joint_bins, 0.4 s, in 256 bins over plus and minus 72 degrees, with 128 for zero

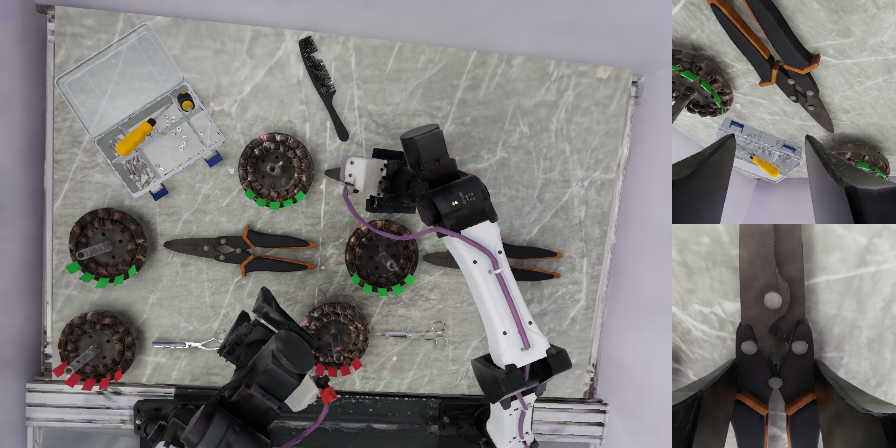R joints 23 148 135 -64 -17 -62, 485 -75 31, 9 35 -93, 100 -6 7, 54. L joints -36 84 73 -65 -3 91, 273 160 170, 23 -11 -97, -77 59 -25, 52. Camera 477 96 804, -10 -8 -99, 5 -100 8

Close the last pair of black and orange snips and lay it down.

128 128 129 127 128 128 41 128 128 128 128 128 128 150
